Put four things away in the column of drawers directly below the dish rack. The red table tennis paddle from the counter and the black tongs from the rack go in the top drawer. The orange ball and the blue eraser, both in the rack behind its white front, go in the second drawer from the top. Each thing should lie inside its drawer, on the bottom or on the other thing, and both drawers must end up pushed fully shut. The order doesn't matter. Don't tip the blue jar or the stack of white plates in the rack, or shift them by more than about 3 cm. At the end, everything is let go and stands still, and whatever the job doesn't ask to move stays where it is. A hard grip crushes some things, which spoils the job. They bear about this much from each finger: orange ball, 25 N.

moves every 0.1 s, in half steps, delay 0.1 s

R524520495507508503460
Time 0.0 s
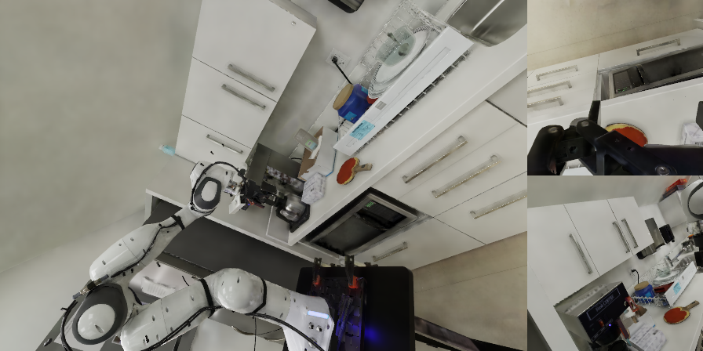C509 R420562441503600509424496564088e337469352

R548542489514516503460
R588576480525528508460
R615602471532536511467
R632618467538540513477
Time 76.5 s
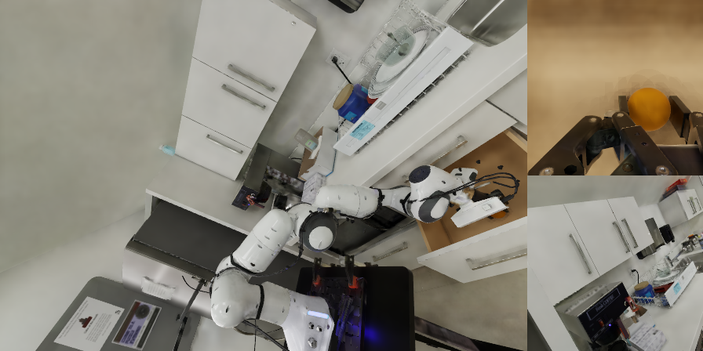C509 R508729413503600501410502544048e432577396

R493506501
R489508500
R487510501
R485510500
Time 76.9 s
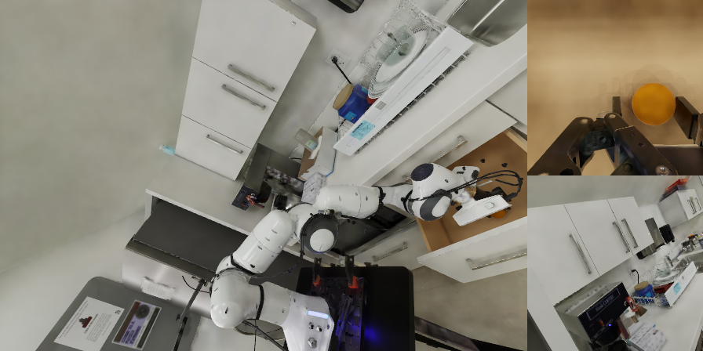C509 R509728413502600503410501543054e432577395

R487510501
R489508500
R492506499
R494504500
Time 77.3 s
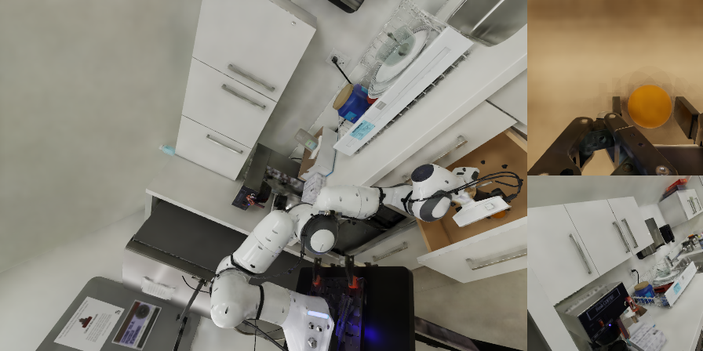C509 R508729413502600503410500543054e432578395

R494504500
R496504500
R496502500
hold
hold
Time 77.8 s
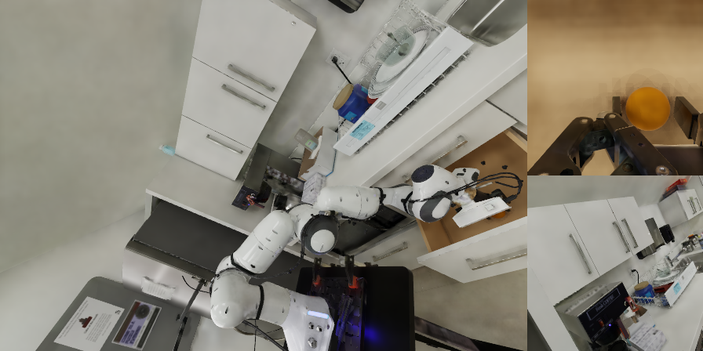C509 R507729413501600503410500543054e432578395

hold
R503496499
R505494498
R507492499
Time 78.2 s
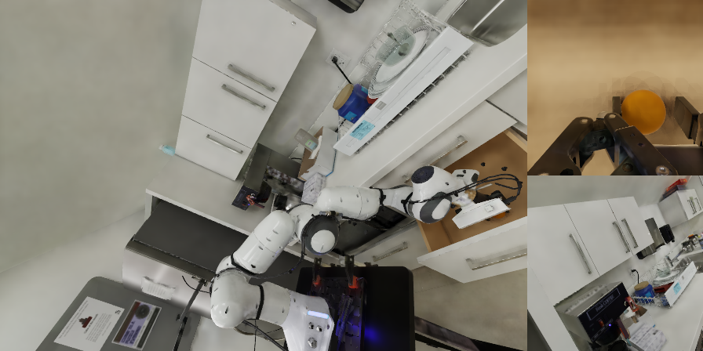C509 R506730414501600503410499543054e431578395

R512490498
R513488499
R515488500
R515488500
R514488502
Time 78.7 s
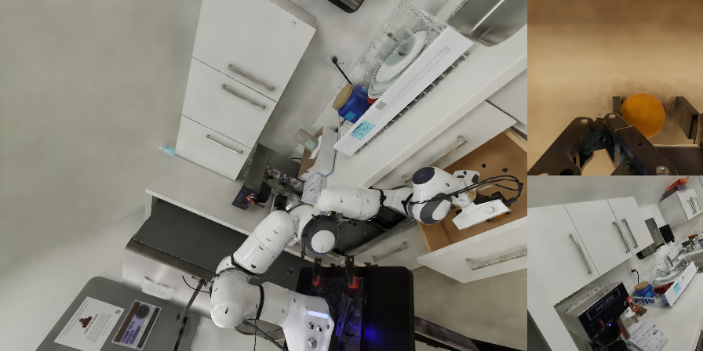C509 R505731413500600503410499543054e431579395

R512490503
R510492502
R504496502
hold
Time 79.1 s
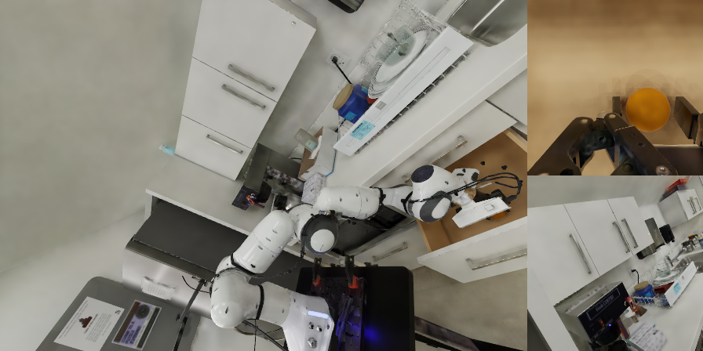C509 R507729413501600503410500543054e432578395

hold
hold
R496470498
R494440498
R489398500502506501534
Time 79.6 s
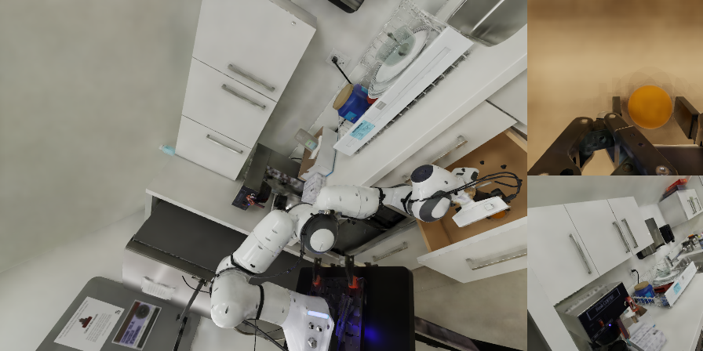C509 R508728413502600503410501543054e432576396

R480362503501508503534
R467328508502514505531
R453306515502518505521
R440290521504522506511
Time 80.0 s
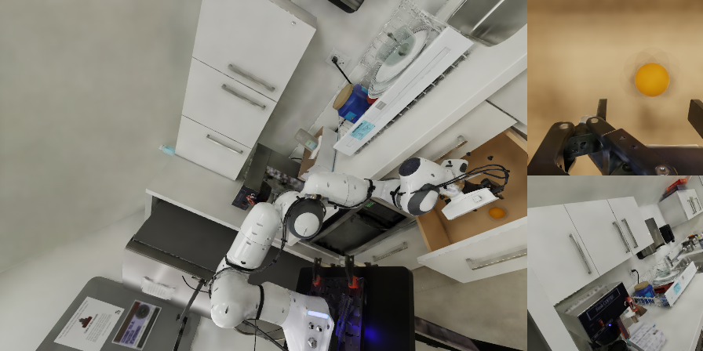C509 R511713414506600504411503546082e437559397

R431282526504524506500
R425280526504524506500
R424280527504526506500
R425280526505526504500
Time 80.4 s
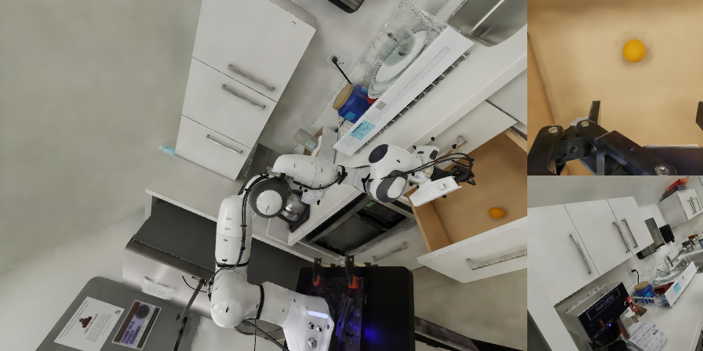C509 R509685418507600505417503556088e438530399

R427282526505524504500
R427284525503524503500
R430286523503524503500
R431288526502524505500
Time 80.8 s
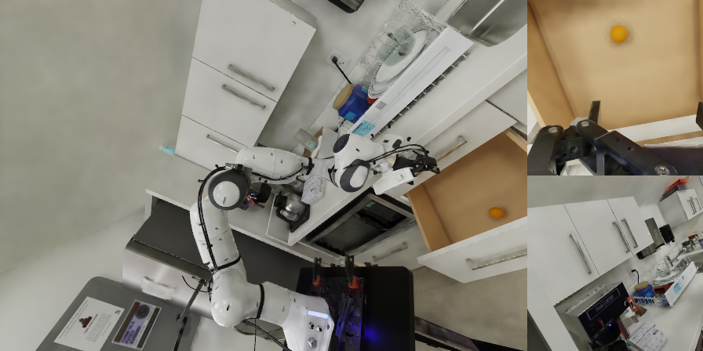C509 R505655422509599507424503565088e428503399

R434290529504524506500
R439300549505526504500
R444308568505528504500
R452334602506528502500
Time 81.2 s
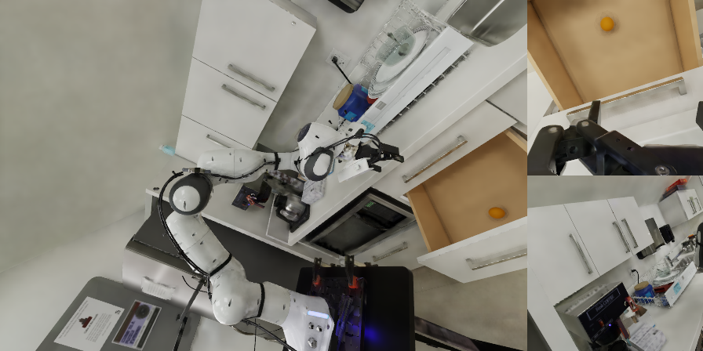C509 R501626428511599508433501574088e413483399

R461356629506528502500
R473392651504528502500
R486420663502526501500
R503442669500526500500
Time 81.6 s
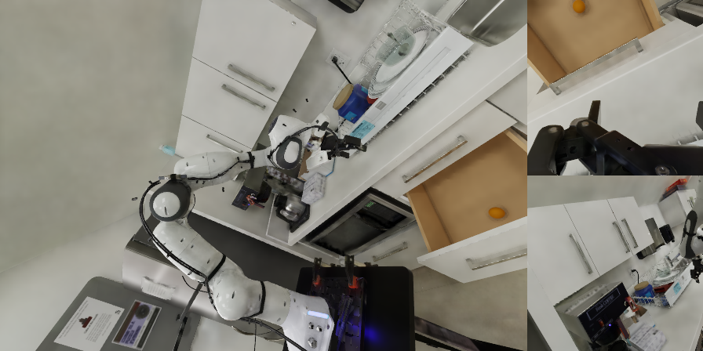C509 R496604449514598513445497583088e400474401

R516454675500526500500
R536466677498524499500
R553478679498522499500
R573492670496518498500
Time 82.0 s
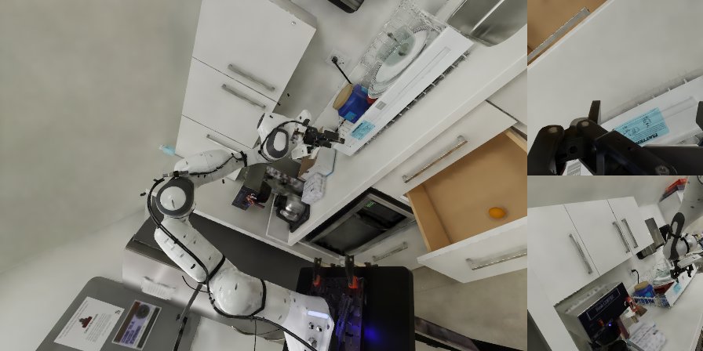C509 R495594476516597515455493589088e398476409

R587504663494514500500
R597514645492510499500
R600520631492508499500
R598524615492506499500
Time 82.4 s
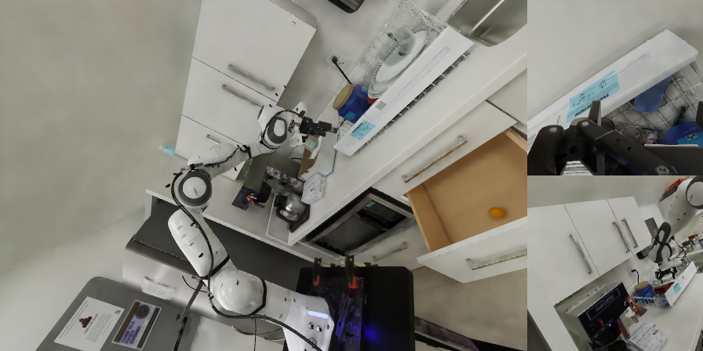C509 R502592499517597516461492592088e404486420

R592524604492506499500
R580544584489506500500
R569562569489506500500
R555576544487504499500
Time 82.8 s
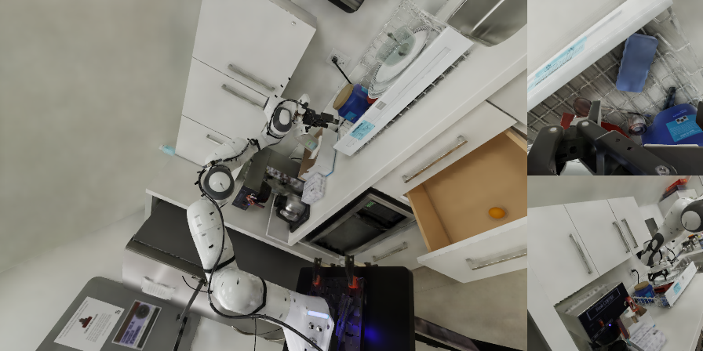C509 R512595514516598515463492592088e411502429

R545580527487504499500
R535558510487504499500
R528532501490504498500
R523510496493504497500
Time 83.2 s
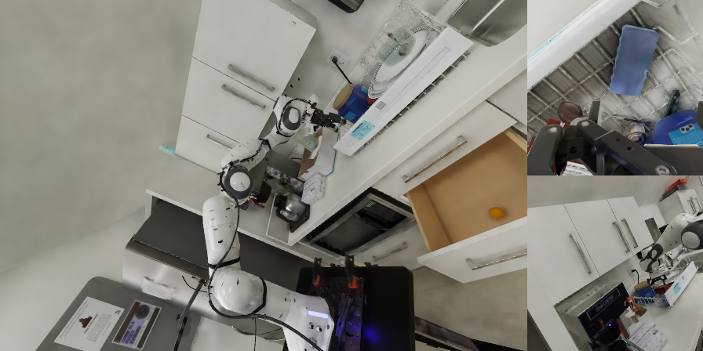C509 R515605519515598513463494593088e416516434

R521500491493504497500
R515498489492504499500
R514502486492504499500
R515504491494504500500
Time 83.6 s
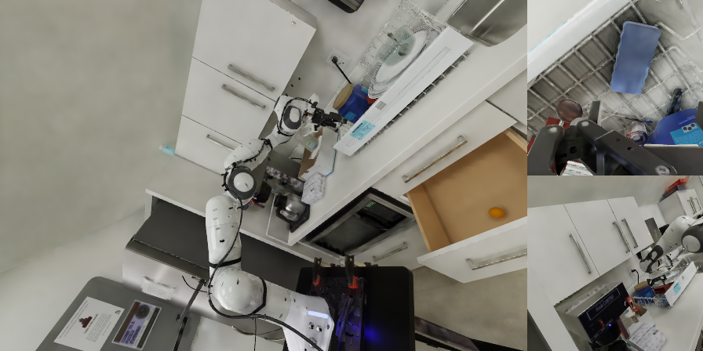C509 R516605519516598511463496593088e417519434

R512502496
R510500497
R506496500
R502496501
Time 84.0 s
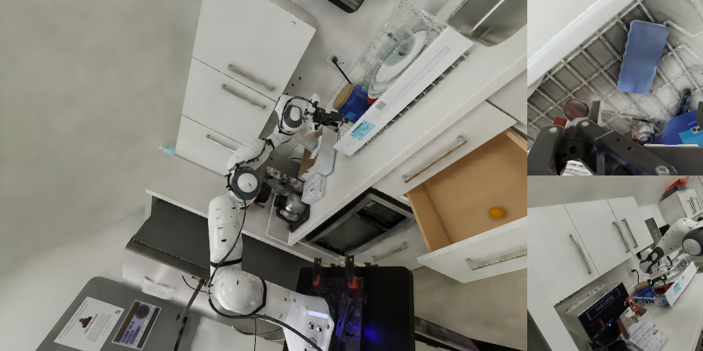C509 R518606518516598508465498594088e417522435

R497496501
R495498502
R495500502
R495500502
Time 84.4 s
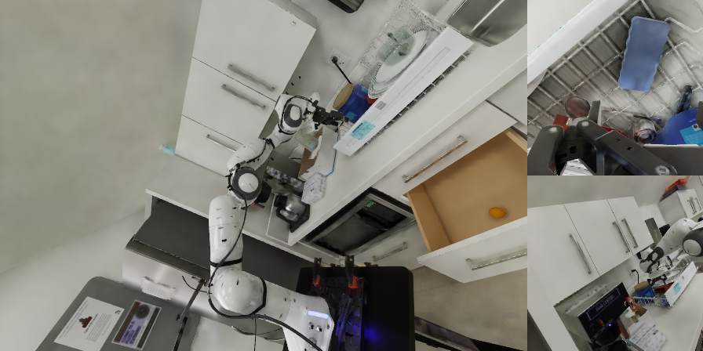C509 R519606518517598508465498594088e418522434

R495500502
R496500500
hold
hold
hold
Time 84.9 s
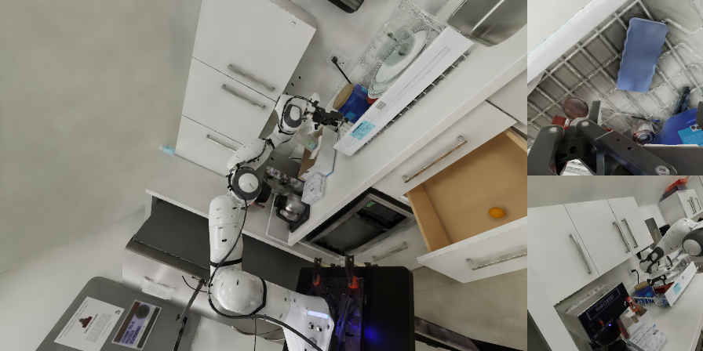C509 R518606518516598509465498594088e418523435

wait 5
R502520501
R506540502
R509562504
R512576507
R519582512
R523582518507500494500
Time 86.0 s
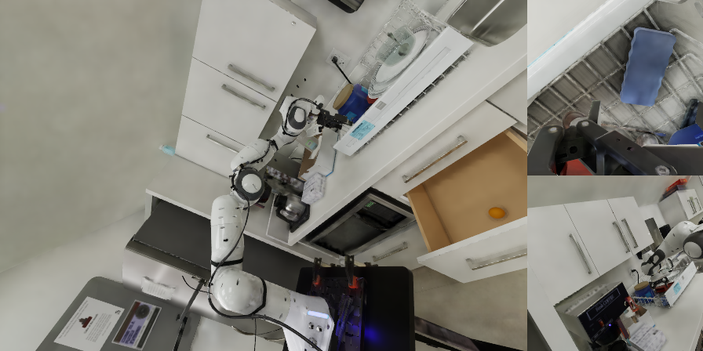C509 R517613517514599507465499594088e418526435

R526578521507500492500
R526574521507500492500
R524560521507500494500
R522548520507500494500
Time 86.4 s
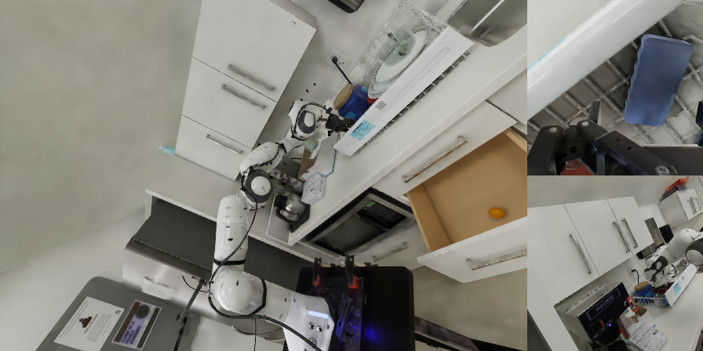C509 R518625517514599507465499594088e420534435

R518540518507500494500
R516536515507500494500
R512534513504500495500
R510532513
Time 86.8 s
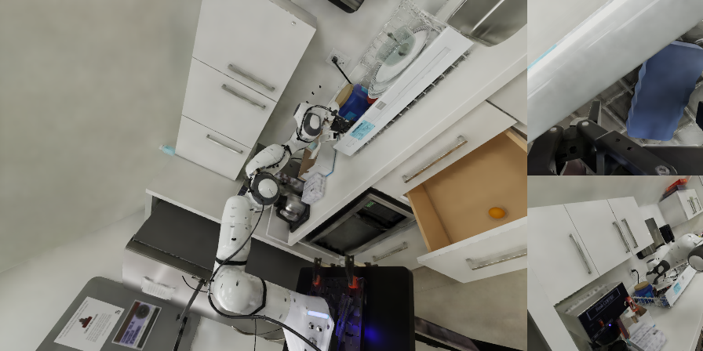C509 R518631517514599507465498594088e420540435

R510522513504500495500
R512516513504500495500
R513508516504500495500
R513504516505500493500
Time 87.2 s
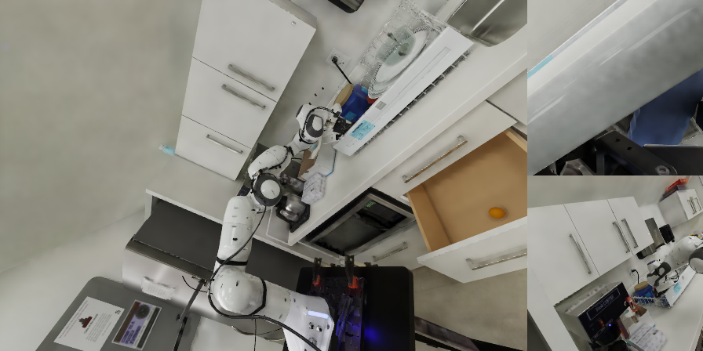C509 R518634516514599507465499594088e420542435

R512504513504500495500e500522500
R510504513504500495500
R510504513504500495460
R507506509503500497460
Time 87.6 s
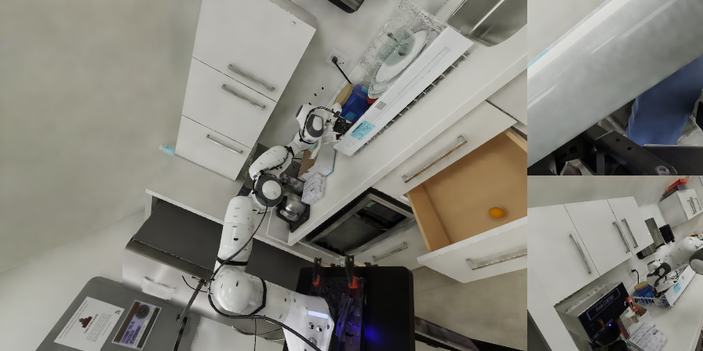C509 R519634517515599507465498594086e420543435

R506504507503500497460
R503502503501500498460
R502498501500500500460
R500496500500500500460
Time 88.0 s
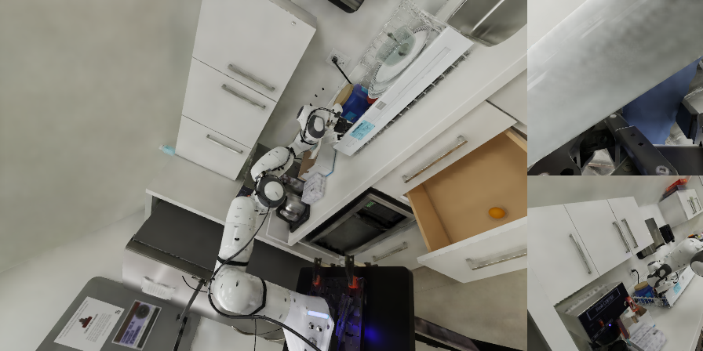C509 R520635519516598509464497593051e420545435

R499498497499500502460
R497500497499500502460
R493472495499500502460
R490444494
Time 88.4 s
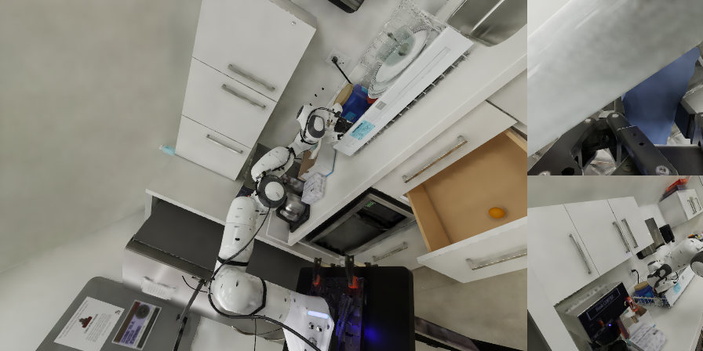C509 R520634519517598509465497593050e420545435

R486410492
R479384489
R471368486
R464362483498500504490
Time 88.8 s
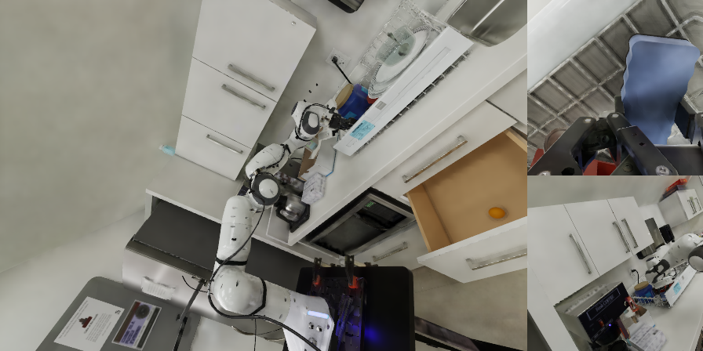C509 R522624520518598511465496594050e420538435

R459364479498500504490
R458366476498500504490
R457392474498500504490
R459418473
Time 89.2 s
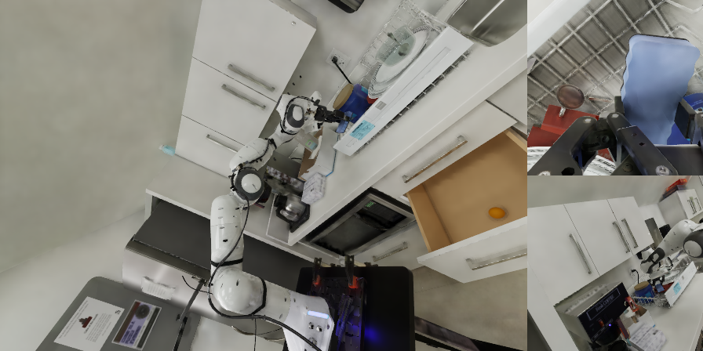C509 R522603521521597514465494594050e418523434

R459456473495498507490
R463482474495498507490
R466498478495498507490
R467502480495498507490
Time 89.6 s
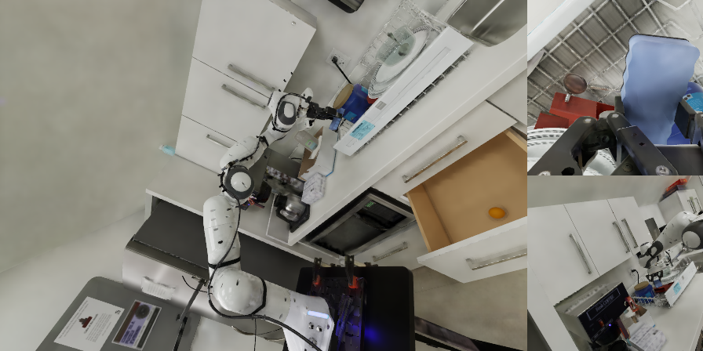C509 R521595520521597514465494594050e417516433

R470498484496498505490
R472494484496498505490
R474496485
R478504485
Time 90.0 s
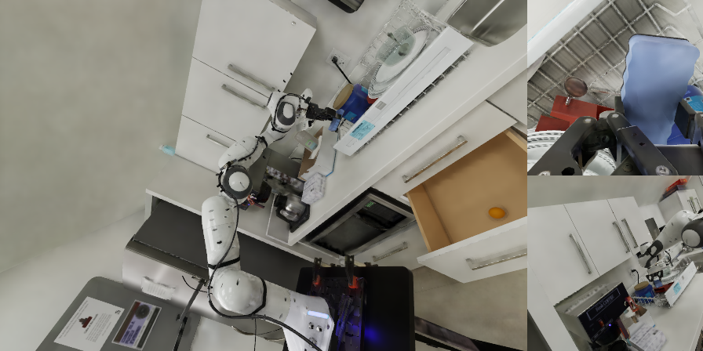C509 R519594519520597514465494594050e416514432

R483516482496498505490
R489524485
R494524489
R500516496
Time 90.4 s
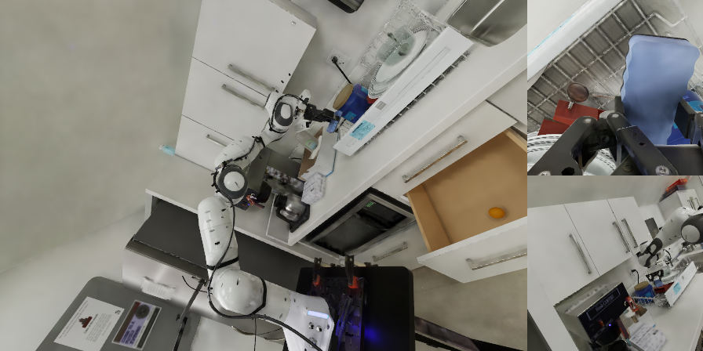C509 R517594518518598513465494594050e415510432

R504504500
R507498503
R509496506
R509496506
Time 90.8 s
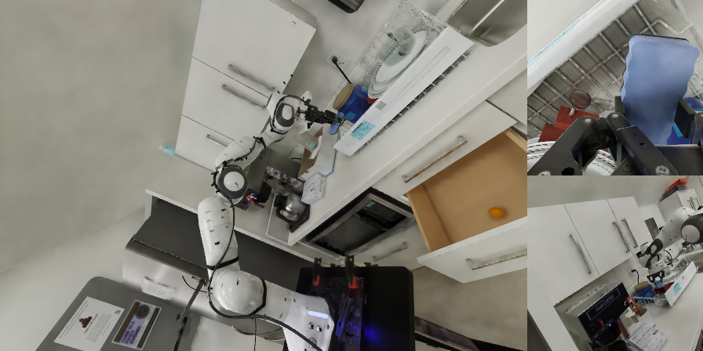C509 R516596517517598512464495593050e415510432

R506496507
R506496507
R506498507
R505500504
R505502504
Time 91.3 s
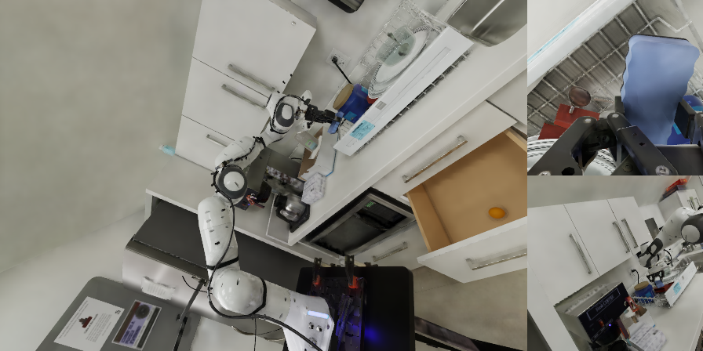C509 R516595517518598512464495593050e415510432

R504502502
R504504502
R502504501
R501504503
R487504478500496500490
R473502455498494499490
R454500423497488501490
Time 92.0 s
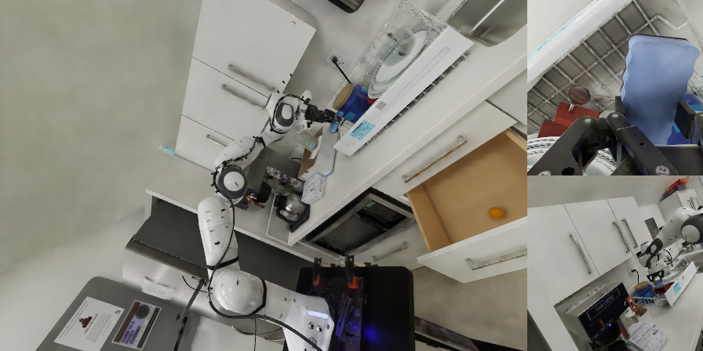C509 R517595517518597513464495593050e415509431

R431494394497486503490
R409484368496482505490
R392478351495480507490
R377486329495476507490
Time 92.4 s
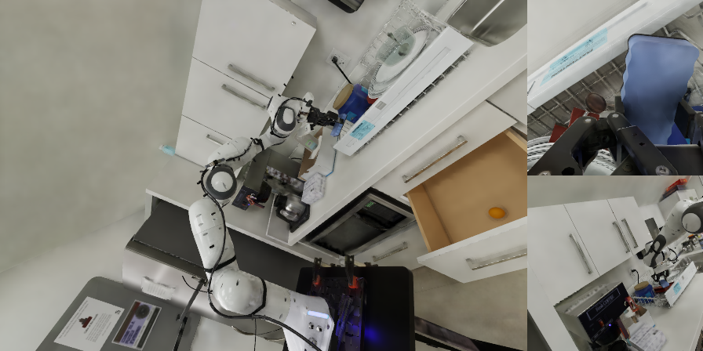C509 R514597506519597513457497590050e412500426

R367494317495474507490
R369516307497472507490
R374532304498470506490
R387550305498470506490
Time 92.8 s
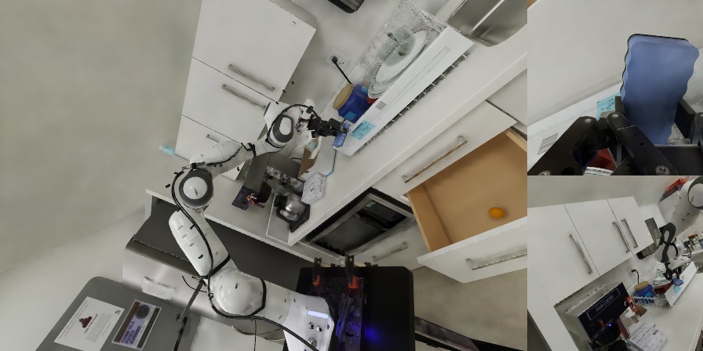C509 R505598482516598511447498585050e406484415

R400562310498472504490
R410574319498472504490
R418582329498472504490
R426600347499472502490
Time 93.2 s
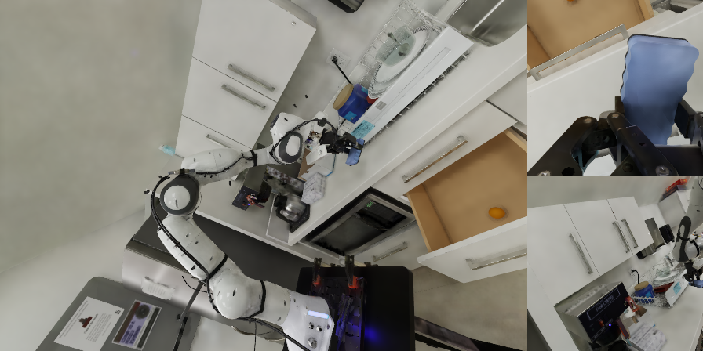C509 R497609454512599511437499578049e404478404

R434614365497474501490
R443636395497476501490
R454658421499476502490
R469678455500478500490
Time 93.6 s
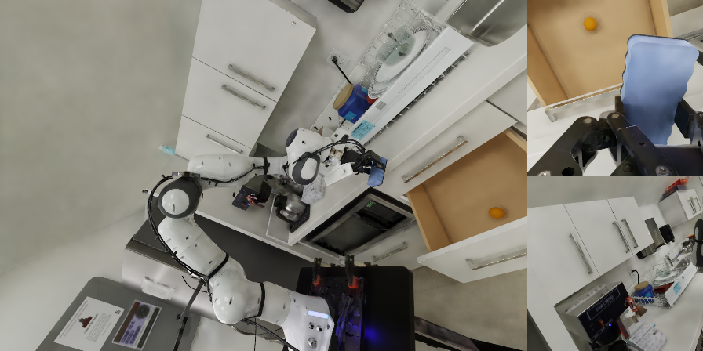C509 R491626431510599510429500570049e409480399

R479690478502482501490
R488698502502484501490
R500700517502486501490
R508700527503486499490
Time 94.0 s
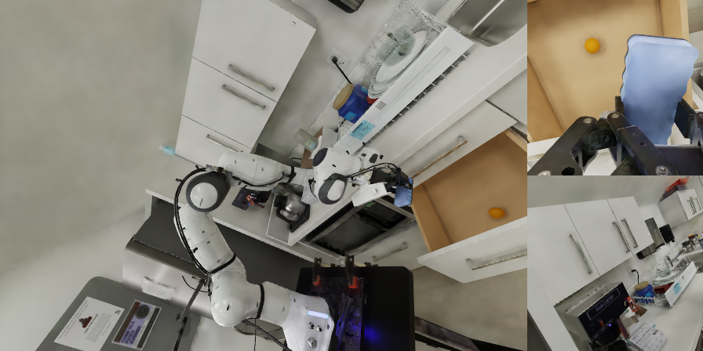C509 R487653424508599509423500564049e424496399

R514702529503486499490
R514702529504488500490
R516702530504490500490
R517702528505492498490
